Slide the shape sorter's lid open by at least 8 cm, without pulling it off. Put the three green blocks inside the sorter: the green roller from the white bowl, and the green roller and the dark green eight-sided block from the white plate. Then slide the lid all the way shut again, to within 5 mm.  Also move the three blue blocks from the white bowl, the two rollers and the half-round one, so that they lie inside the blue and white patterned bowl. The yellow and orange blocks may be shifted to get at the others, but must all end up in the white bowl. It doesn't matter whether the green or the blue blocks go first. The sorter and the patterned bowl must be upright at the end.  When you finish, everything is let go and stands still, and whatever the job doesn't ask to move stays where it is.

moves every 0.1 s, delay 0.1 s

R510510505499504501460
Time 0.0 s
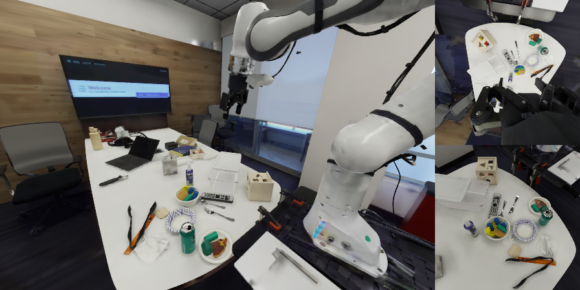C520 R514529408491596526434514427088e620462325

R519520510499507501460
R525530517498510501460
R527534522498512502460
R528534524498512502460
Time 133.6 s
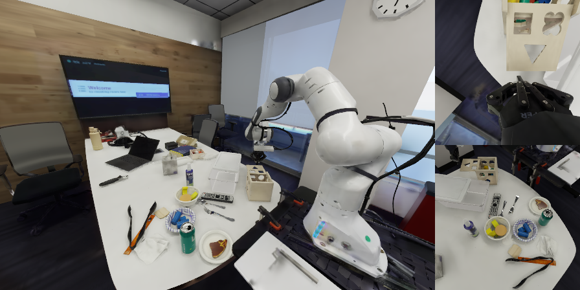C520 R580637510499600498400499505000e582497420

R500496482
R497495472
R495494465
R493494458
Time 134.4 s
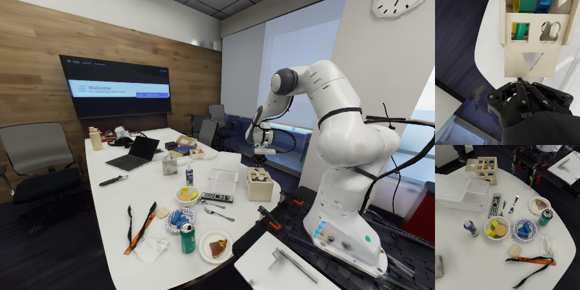C520 R578637495500600498400500504000e581489415

R494495464503502499500
R495495468503502499500
R495496470503502499500
R496495472502502499500
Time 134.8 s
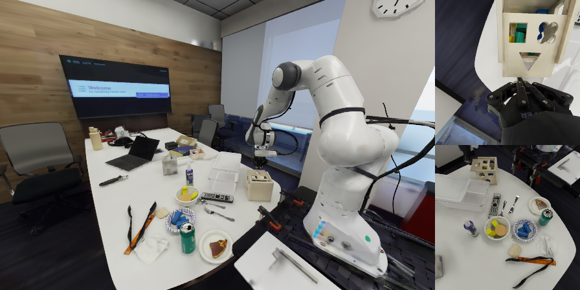C520 R577637488500600499400500504000e580485412

R497494475502502499500
R498493481502502499500
R498493483503502499500
R498492485503502500500
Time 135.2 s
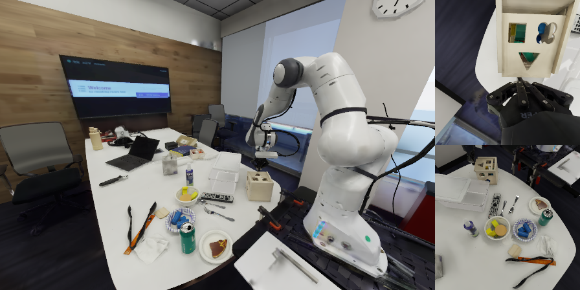C520 R576637482500600498400500503000e580483409

R498493485503502500500
R498493486503502499500
R499496491502502499500
R499498496
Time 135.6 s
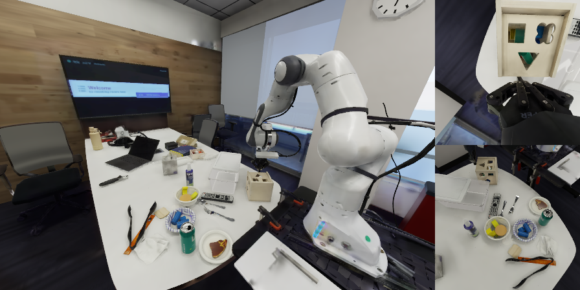C520 R576636479500600499400500504000e580481408

R499499498
R499499498
R499499498
R499499498
R499499498
R499499498
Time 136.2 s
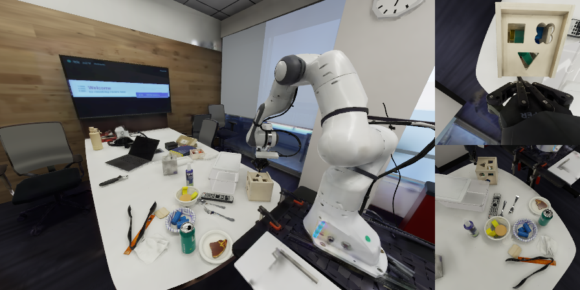C520 R576636479500600499400500504000e580481408

R500499498
R501499498
R502498498
R502498498
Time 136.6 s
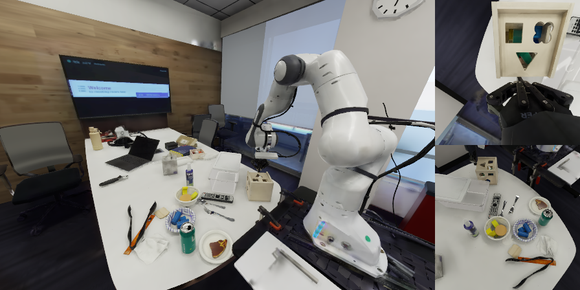C520 R575636479500600501400500506000e580481408

R502498499
R502499499
hold
R502487500
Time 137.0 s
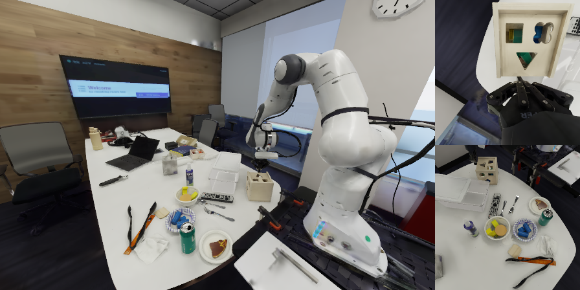C520 R575635479500600501400500506000e580480407

R502474502
R501455502498499500540
R499440500498500500540
R499439503499500501540
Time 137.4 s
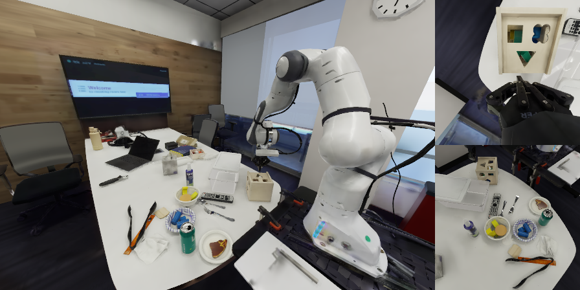C520 R576629480501600501400501505006e580477404

R498444505499499501540
R499464503499499501540
R501482502499499500540
R501495500499500499540
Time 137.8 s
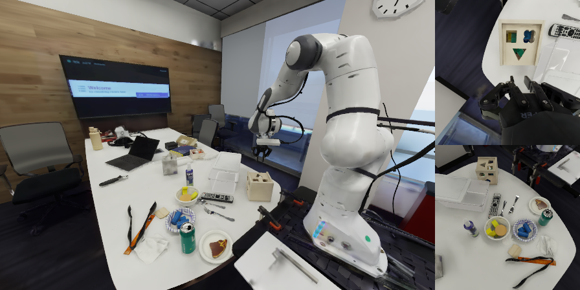C520 R575613482499600502400499505045e584469395

R501501500498500499540
R501502501498499499535
R501501503499499499526
R501501504499499499517
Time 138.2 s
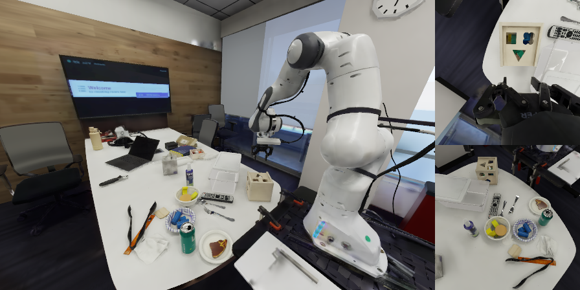C520 R575613480500600501400500505079e584469394

R501500505499500500509
R500500505
R500501505
R500502504
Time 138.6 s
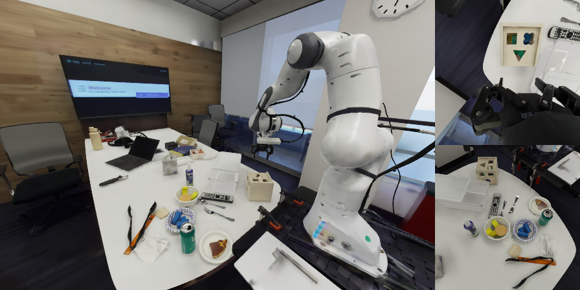C520 R576612481500600500400500505088e584469394

R500503503
R501503502
R500503501
R500502501
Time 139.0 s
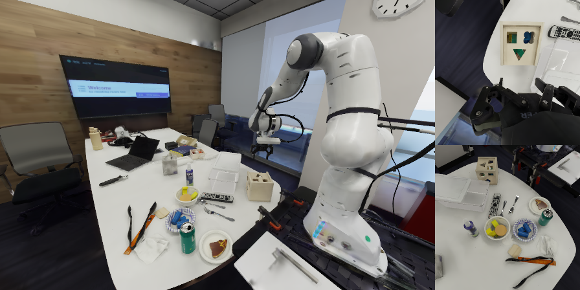C520 R576613481500600500400500505088e584469395

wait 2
R498499500
R498499499
R498499499
R498499499
R498499499
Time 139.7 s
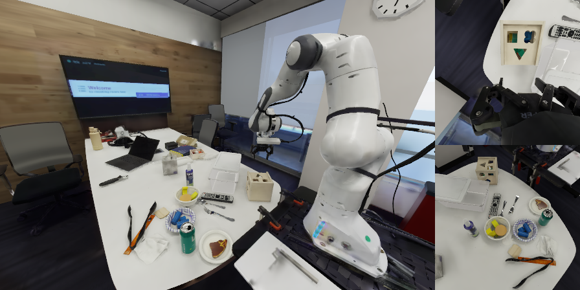C520 R576613482500600500400500505088e584469395

hold
hold
hold
hold
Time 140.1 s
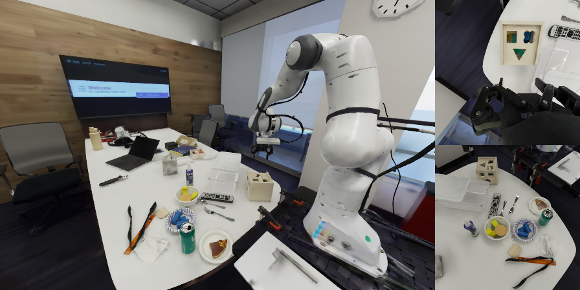C520 R576613482500600500400500505088e584470395

hold
hold
hold
hold
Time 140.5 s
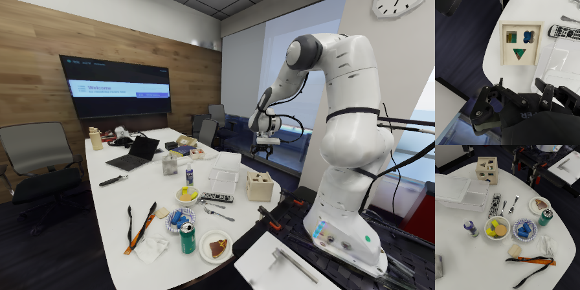C520 R576613482500600500400500505088e584470395

hold
hold
hold
hold
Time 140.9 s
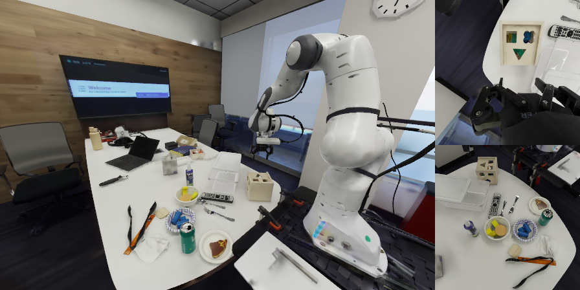C520 R576613482500600500400500505088e584469395

hold
hold
hold
hold
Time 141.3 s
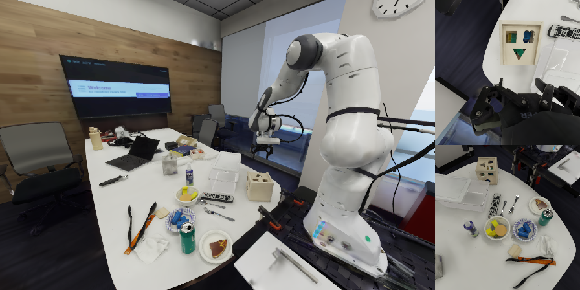C520 R575613482500600500400500505088e584469395

done
